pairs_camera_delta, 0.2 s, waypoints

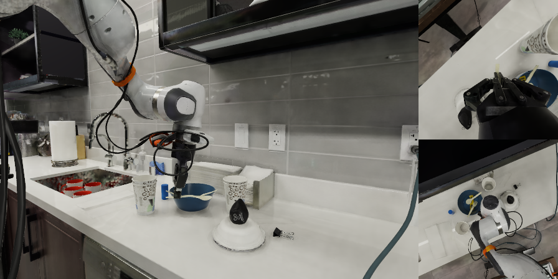R -100 172 708, -14 99 5, -24 -8 97, 9. Camera 345, -1 -100 -10

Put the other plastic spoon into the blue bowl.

position x=-10 y=-43 z=+35 rotation rx=-2.1 ry=-2.8 rz=+8.4 grip=-9
